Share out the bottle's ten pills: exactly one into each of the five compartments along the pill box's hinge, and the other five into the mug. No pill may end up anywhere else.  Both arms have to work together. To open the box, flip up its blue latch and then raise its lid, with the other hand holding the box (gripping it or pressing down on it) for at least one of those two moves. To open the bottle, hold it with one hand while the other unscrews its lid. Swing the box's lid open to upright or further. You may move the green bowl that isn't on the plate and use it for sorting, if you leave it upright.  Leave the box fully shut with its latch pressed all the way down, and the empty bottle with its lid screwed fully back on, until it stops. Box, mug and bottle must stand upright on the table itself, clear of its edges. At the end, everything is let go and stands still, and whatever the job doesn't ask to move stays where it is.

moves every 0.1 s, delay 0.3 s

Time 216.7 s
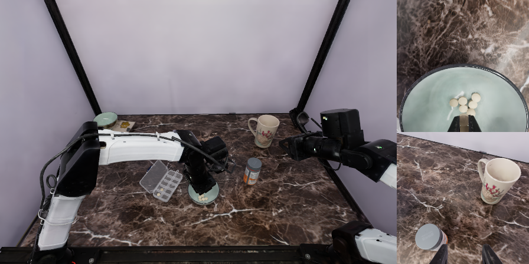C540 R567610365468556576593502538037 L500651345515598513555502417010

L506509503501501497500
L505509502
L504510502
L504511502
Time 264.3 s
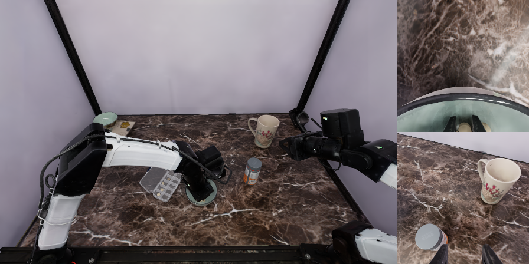C540 R567610365468556576593502538037 L499660345519597513554501416017

L502498501
L502498501
L502498501
L502498501
L502498501
L502498501
L501498500
L499498499
L499498500500499499491
L500498500500499499491
L500499500500500499494
hold
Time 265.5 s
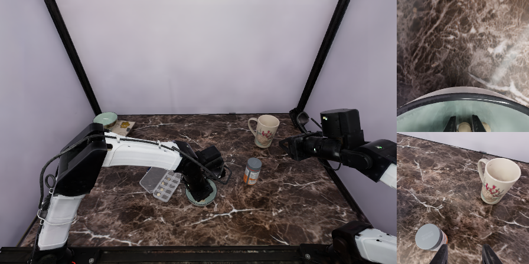C540 R567610365468556576593502538037 L499660345518597513554501416016

hold
hold
L502491501
L503482501
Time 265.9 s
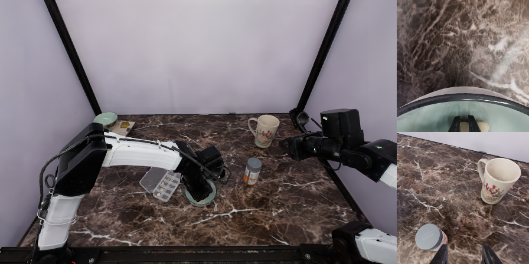C540 R567610365468556576593502538037 L498660345517598513554501416010

L503467501501501499500
L504453502501503499500
L503449501501511498500
L499453499501518498500
L495465496500521499500
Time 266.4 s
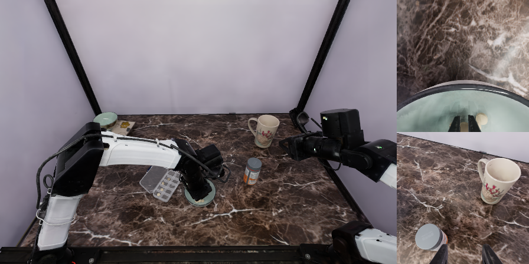C540 R567610365468556576593502538037 L498657344516598512554501416010

L495474495499522500500
L499484498500516499500
L503489499500511498500
L505492500500506498500
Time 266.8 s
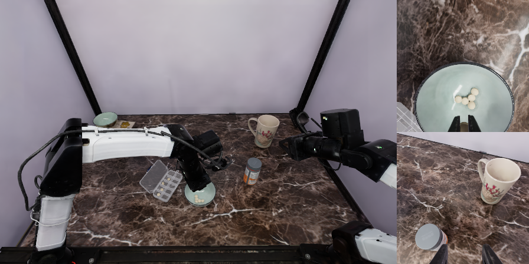C540 R567610365468556576593502538037 L497644344519598511543502410010

L506494501500504497500
L507494502500503497500
L508493502501502496500
L508494503501502497500
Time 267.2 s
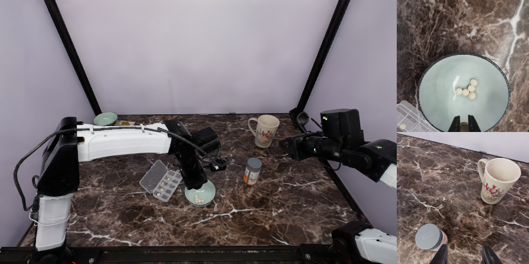C540 R567610365468556576593502538037 L495642343518598508534501406010

L507495502
L505497502
L503500501
L500503500
